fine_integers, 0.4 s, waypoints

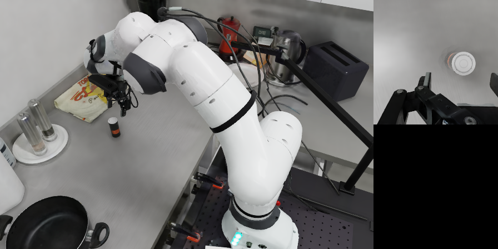R 643 -259 139, 10 26 -96, 96 -27 2, 80. Camera -7 456 984, 29 -64 -71, -91 -41 0
64250,-25856,13915,-23619,-17978,-3558,8015

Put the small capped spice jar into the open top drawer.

64658,-25745,13781,-23944,-17575,-3149,8041
